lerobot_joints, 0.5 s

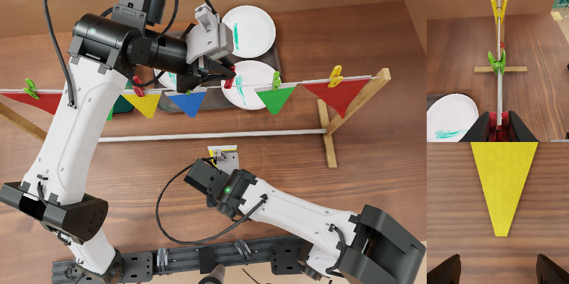R joints 56 87 49 -43 12 53, 181 -44 68, 25 1 -97, 3 -100 0, 53. L joints -25 111 127 -71 51 49, 348 -47 372, 1 -86 -51, -100 0 -1, 14. Camera 50 -6 853, 32 -2 -95, -5 -100 0
{"right_j1.pos": 55.6, "right_j2.pos": 87.0, "right_j3.pos": 49.0, "right_j4.pos": -43.3, "right_j5.pos": 11.9, "right_j6.pos": 52.7, "right_grip.pos": 56, "left_j1.pos": -24.6, "left_j2.pos": 111.2, "left_j3.pos": 126.8, "left_j4.pos": -70.8, "left_j5.pos": 50.8, "left_j6.pos": 49.3, "left_grip.pos": 15}

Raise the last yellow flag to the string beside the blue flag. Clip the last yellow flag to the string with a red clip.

{"right_j1.pos": 49.9, "right_j2.pos": 93.5, "right_j3.pos": 52.9, "right_j4.pos": -44.5, "right_j5.pos": 5.9, "right_j6.pos": 48.7, "right_grip.pos": 57, "left_j1.pos": -24.6, "left_j2.pos": 111.2, "left_j3.pos": 126.8, "left_j4.pos": -70.8, "left_j5.pos": 50.8, "left_j6.pos": 49.3, "left_grip.pos": 0}
